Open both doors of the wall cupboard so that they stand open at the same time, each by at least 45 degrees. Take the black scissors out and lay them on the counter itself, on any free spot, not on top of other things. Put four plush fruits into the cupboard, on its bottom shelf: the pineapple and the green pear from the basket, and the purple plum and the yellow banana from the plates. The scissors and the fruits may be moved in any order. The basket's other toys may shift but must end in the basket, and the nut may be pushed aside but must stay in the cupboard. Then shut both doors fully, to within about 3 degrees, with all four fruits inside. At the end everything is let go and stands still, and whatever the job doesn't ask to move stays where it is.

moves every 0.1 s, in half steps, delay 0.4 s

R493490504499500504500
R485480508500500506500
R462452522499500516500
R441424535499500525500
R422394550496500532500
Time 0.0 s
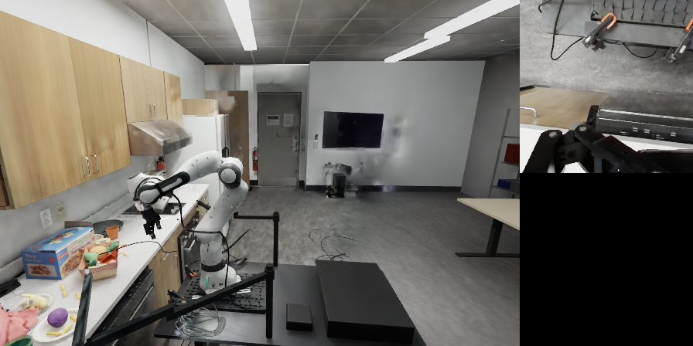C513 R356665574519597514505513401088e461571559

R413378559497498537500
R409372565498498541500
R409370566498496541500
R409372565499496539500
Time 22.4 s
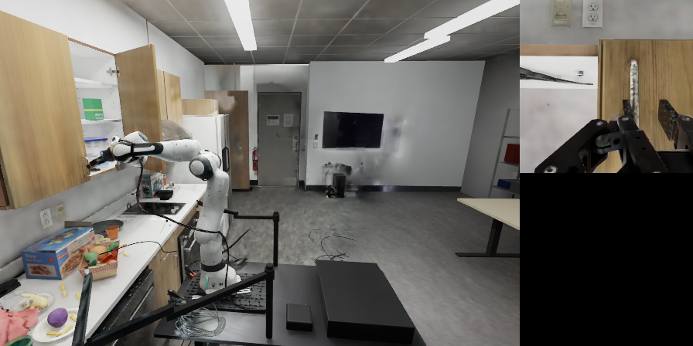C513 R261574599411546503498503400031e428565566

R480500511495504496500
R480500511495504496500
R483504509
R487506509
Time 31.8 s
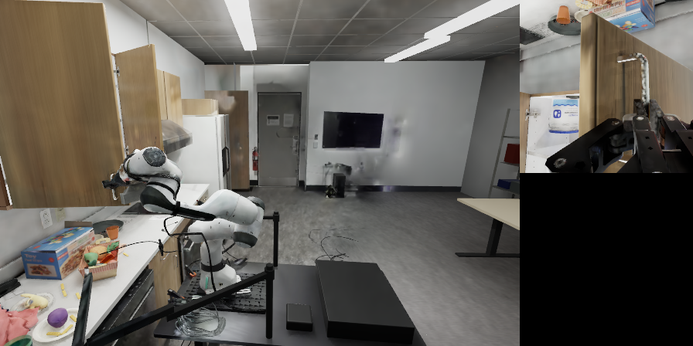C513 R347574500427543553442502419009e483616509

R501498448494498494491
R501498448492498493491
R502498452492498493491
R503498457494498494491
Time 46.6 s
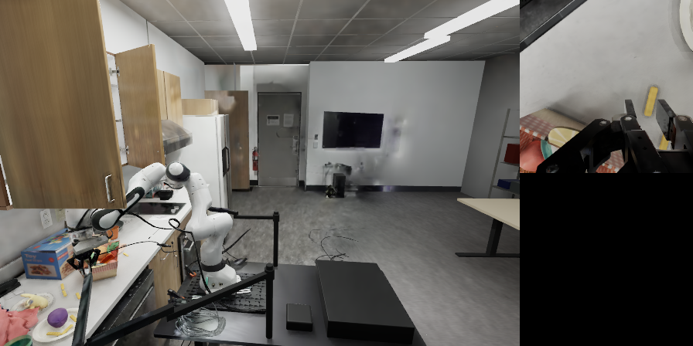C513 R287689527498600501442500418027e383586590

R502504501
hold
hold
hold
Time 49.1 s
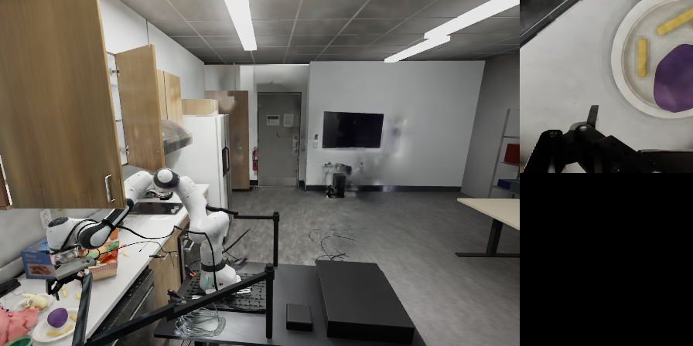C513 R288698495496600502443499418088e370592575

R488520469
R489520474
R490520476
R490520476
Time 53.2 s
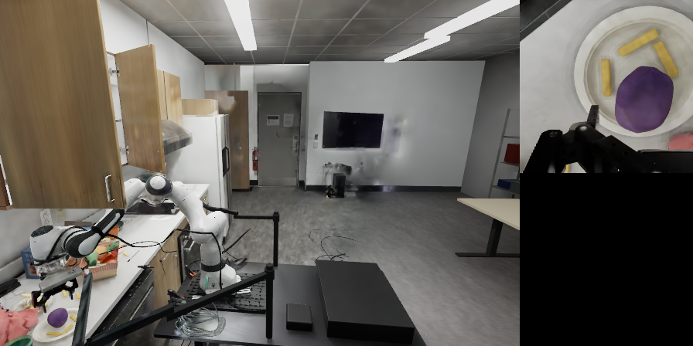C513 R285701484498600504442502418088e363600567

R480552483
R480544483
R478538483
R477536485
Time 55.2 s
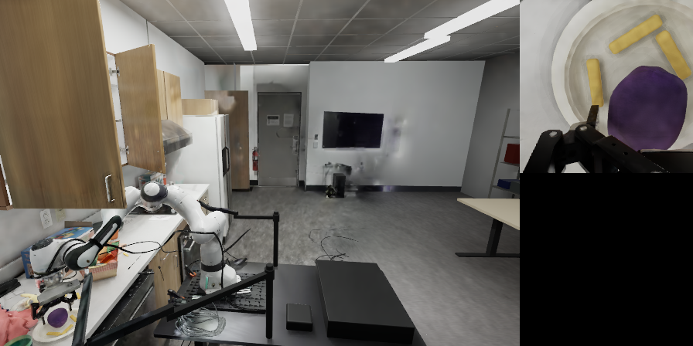C513 R281715483498600502439500421088e358608566

R503496503
R503496503
R503496503
R503496503
R503496503
R503496503
R503496503
R505498504
R506498502
R506500502
R506500502
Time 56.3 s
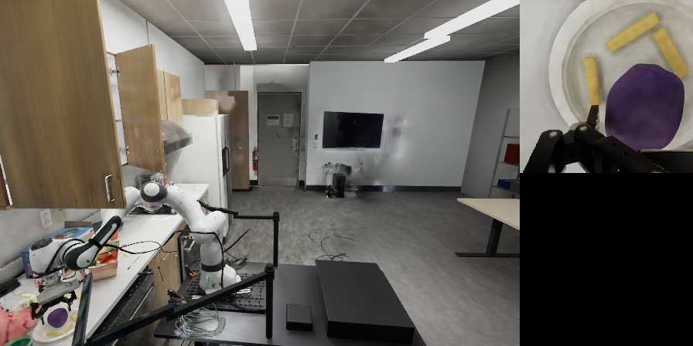C513 R280715483498600502439500421088e358608565

R506500502
R503500503
hold
hold
hold
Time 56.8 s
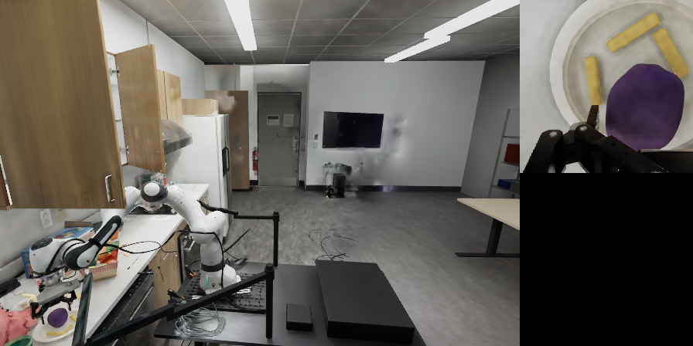C513 R281715483497600502439500420088e358608565

hold
hold
hold
hold
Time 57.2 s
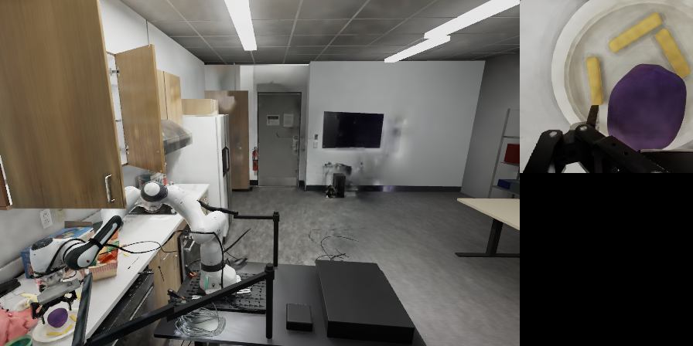C513 R281715484497600503439500421088e359608566

R501500498498500499460
R501500498498500499460
R501500498498500499460
R501502498498500499460
R501502498500500500460
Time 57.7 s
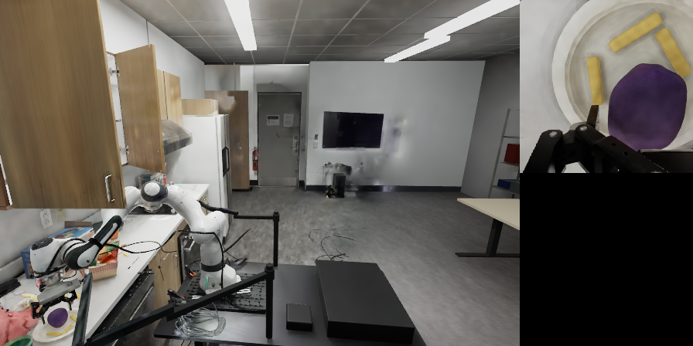C513 R281715484497600502439500420085e359608566

R501502498500500500460
R501502498500500500460
R501502498500500500460
hold
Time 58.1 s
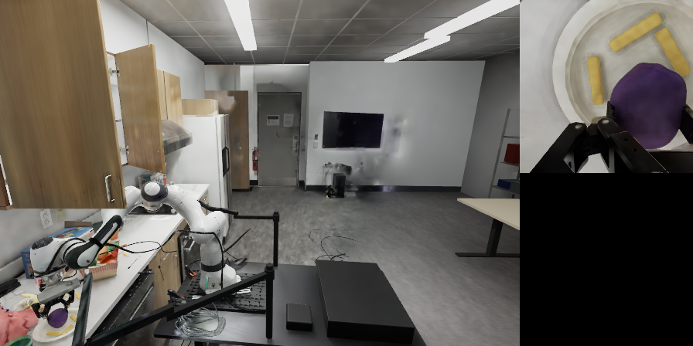C513 R281714484498600502439500421059e359608566

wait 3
R498488499
R498474499
R498436499
R497398503
R499388539511490512490
R500394577522482523490
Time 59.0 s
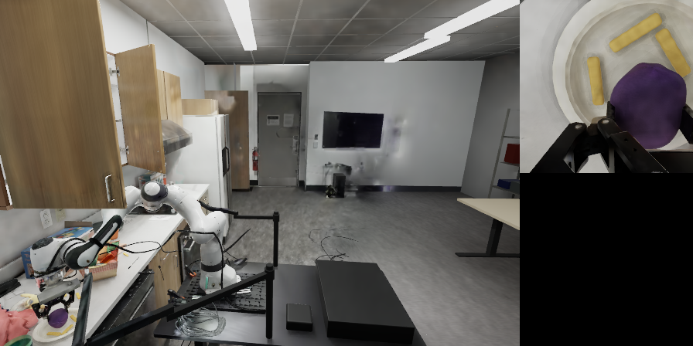C513 R281714484498600502439500421059e359607566

R506420604528478531490
R512444621533474537490
R512466598526478531490
R513472596524478532490
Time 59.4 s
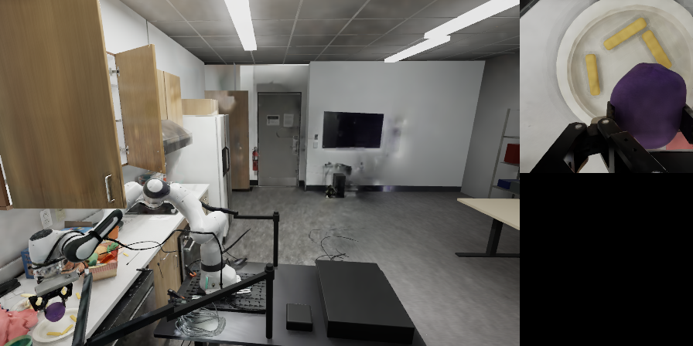C513 R280701484494600502440498420059e363601568

R509472595523476536490
R505472579519480533490
R506466583519480535490
R505456587518480537490
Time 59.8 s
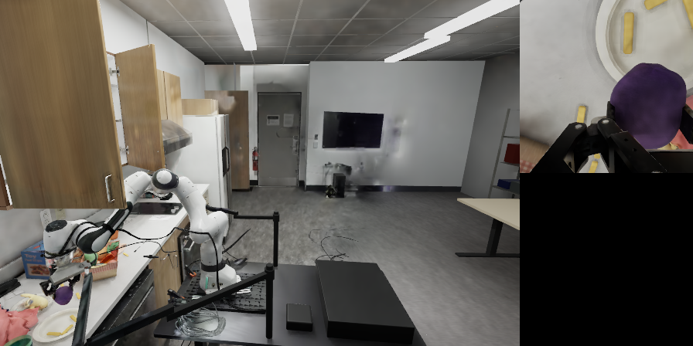C513 R281695496481597512447500415059e372590571

R504456576517482534490
R503436595518482539490
R501418607518482543490
R496392618518482543490
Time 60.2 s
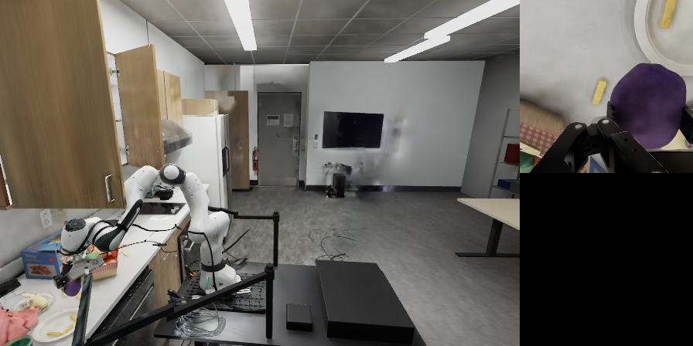C513 R282693509464592517457500410059e383581573

R496378624521484542490
R495364620523486534490
R494356609524490530490
R489344597522492525490
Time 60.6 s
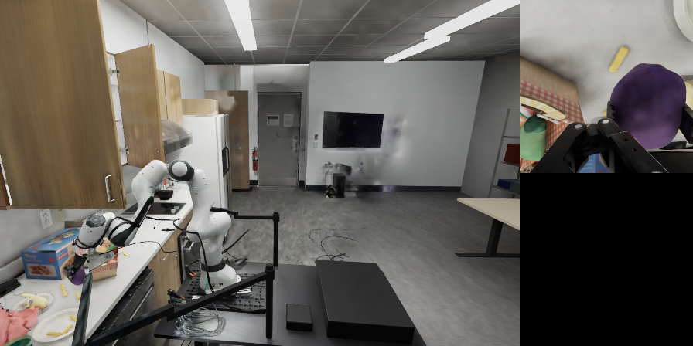C513 R281685522448584516465496406059e397573568

R485338585518494522490
R482338572514494515490
R481346563512494510490
R479356556509492505490
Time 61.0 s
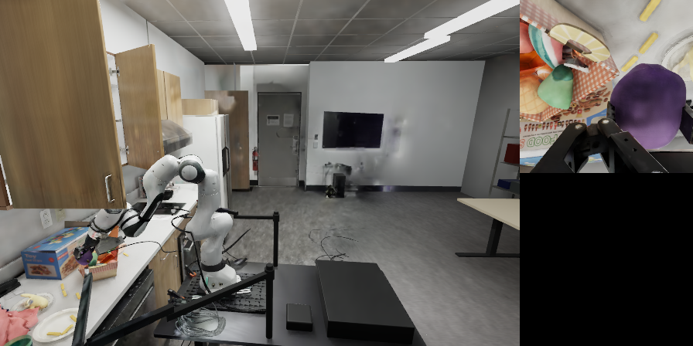C513 R279670538438576517469496405059e414567556

R476364558508494500490
R469364555507492498490
R465366554507492496490
R459366552506490495490
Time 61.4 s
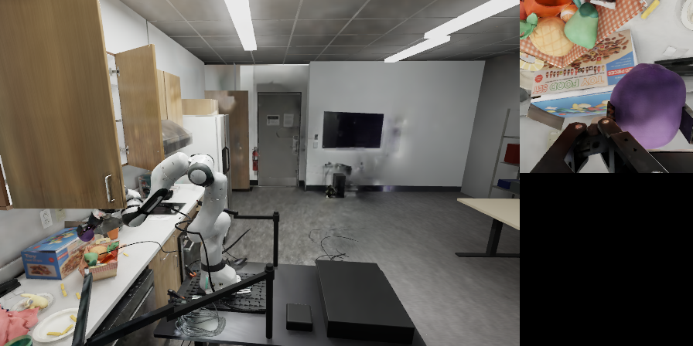C513 R276646551431569521469498405059e428566549

R455368551506490494490
R451370552506486494490
R445370550507484492490
R437374550505478491490
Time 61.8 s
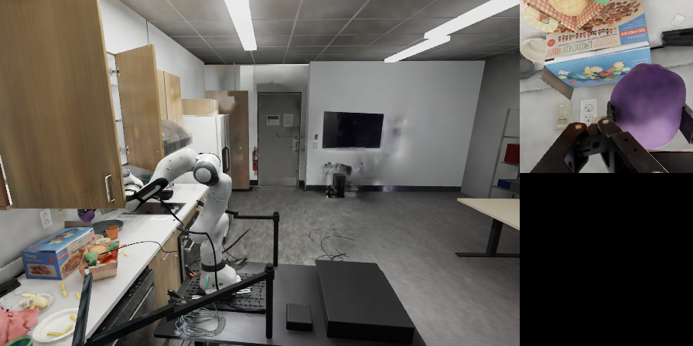C513 R273622563428567521470497405059e434566553

R427376547503474489490
R413382547503470489490
R398386546503468489490
R373402541505468489490
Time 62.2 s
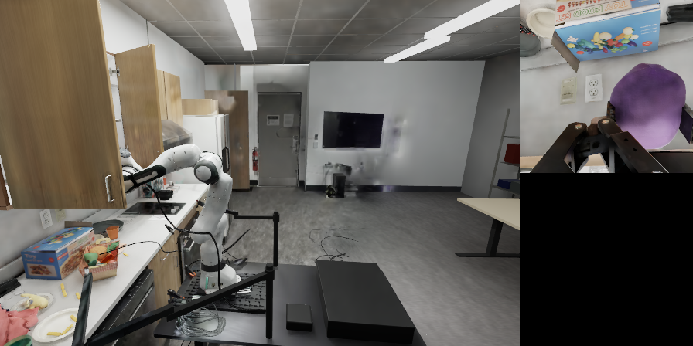C513 R269600572427566519473498404059e433565556

R352416539505468489490
R344454526505474491490
R342486517502478492490
R352510512502484494490
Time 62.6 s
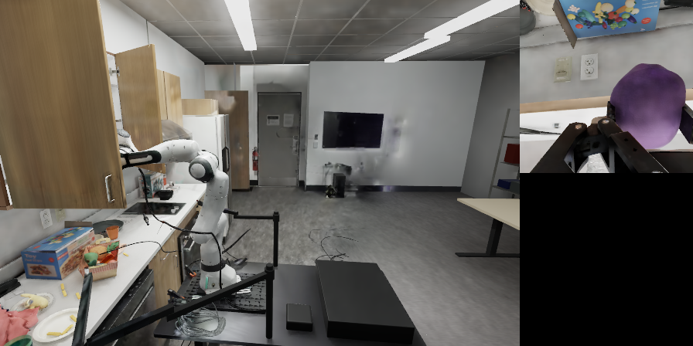C513 R262581580427567511484499401059e424566561

R379516505502486494490
R401526503504490495490
R422530503506492495490
R436534504506494495490
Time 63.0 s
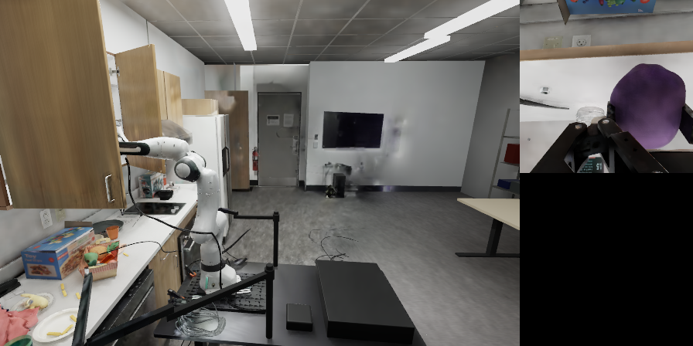C513 R245574584427568505493499400059e407569567

R447534503506494494490
R453530504506494495490
R459528504507496496490
R463526505507496496490
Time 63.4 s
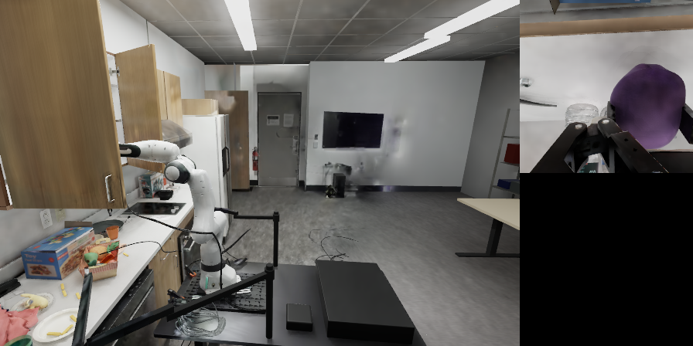C513 R235577584427569502495498400059e395573570

R465526504507496496490
R465526504507496496490
R463526504507496496490
R467524505507496496490
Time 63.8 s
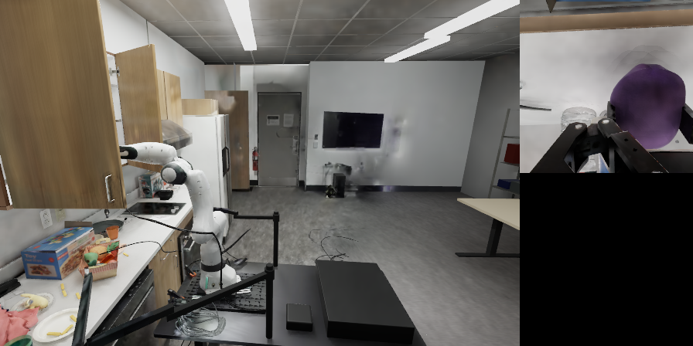C513 R231580584428569501496498400059e391575571

R472520504505496497490
R475516505505496497490
R478514504505496497490
R480512504505496497490
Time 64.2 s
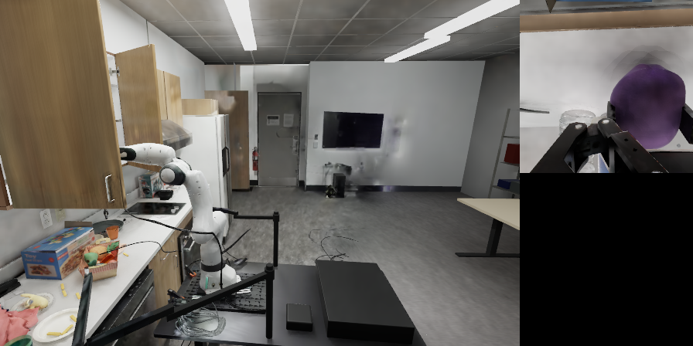C513 R229582584428569501496498400059e389576572

R480514504505496497490
R482512505505496497490
R488508507
R494506506
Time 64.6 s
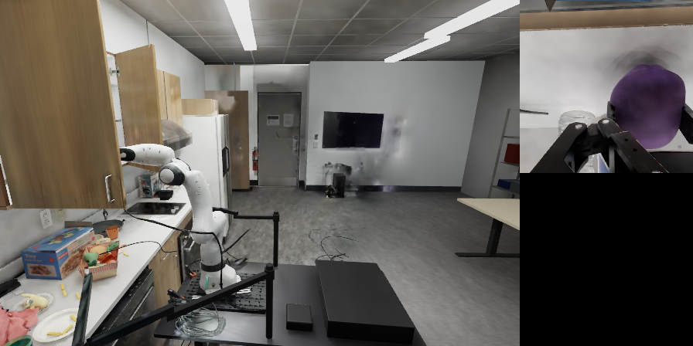C513 R228582584428569501497498400059e388577572

R498504506
R501502502
R504502501
R504502501
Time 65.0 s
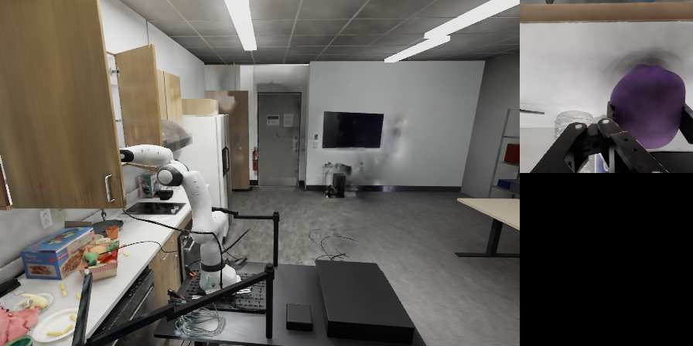C513 R226584584428570501498500400059e386579572

R504502501
R504502501501502498516
R504502501501502498516
R504502501501502498516
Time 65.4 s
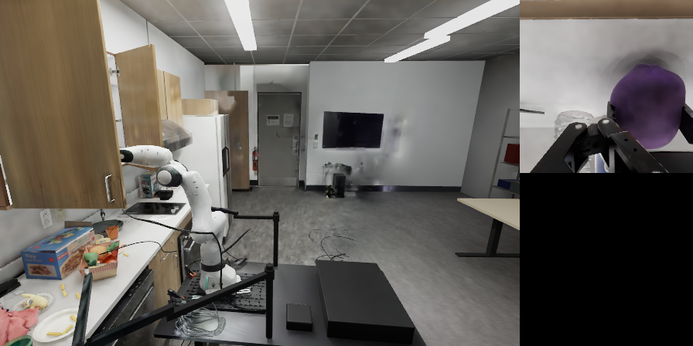C513 R225584585428570501499500400059e385579573

R502500499500502500510
R501494496
R501492496
R501492496
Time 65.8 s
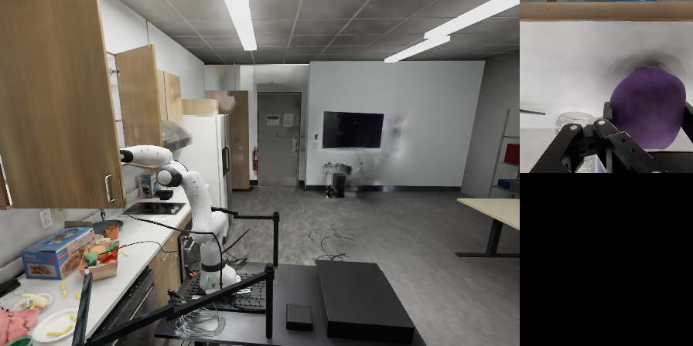C513 R226584585429571502499501400069e385579573

R501492496
R501492496
R501494496
R501494496
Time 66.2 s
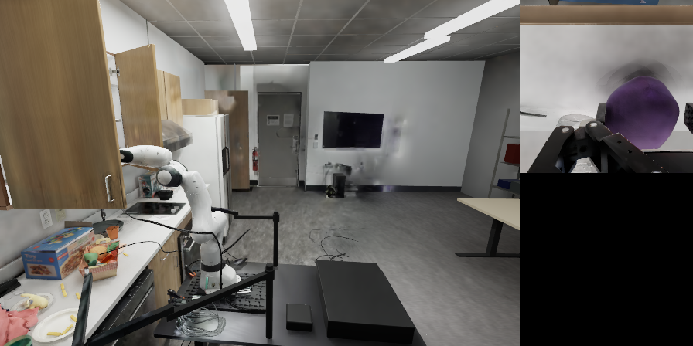C513 R226585585429571502498501400075e385580573

R507488498
R514480502
R539456501
R562434502
